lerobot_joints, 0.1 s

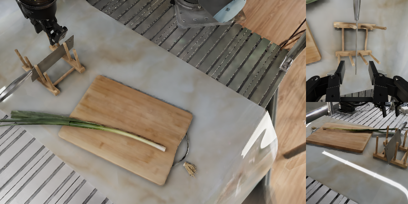R joints -22 -81 83 -96 -103 -17, 544 -196 191, -1 -25 -97, -7 -97 25, 46. Camera 824 284 743, -42 -21 -88, -52 85 4
{"j1.pos": -22.0, "j2.pos": -80.9, "j3.pos": 83.1, "j4.pos": -96.3, "j5.pos": -102.9, "j6.pos": -17.0, "grip.pos": 53}

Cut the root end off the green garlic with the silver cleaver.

{"done": true}
